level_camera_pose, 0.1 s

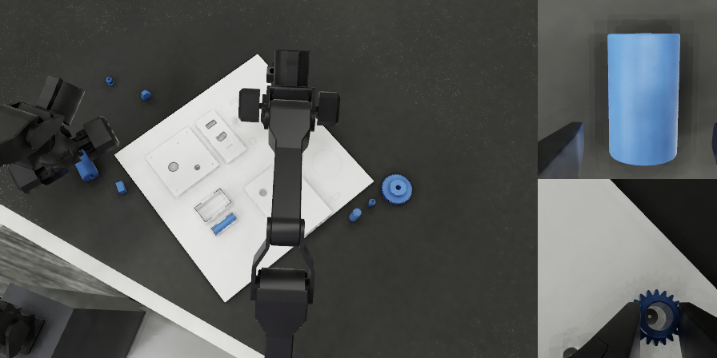R 35 834 415, 3 85 53, 100 0 -6, 11. L -377 835 290, -8 99 15, 86 0 51, 48. Camera 897, -1 96 29, 100 1 0
R509709354503585553600500494011 L406709322492599515586500551048

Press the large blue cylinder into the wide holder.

R508709354503585552600500495006 L405711323492598515586499551048
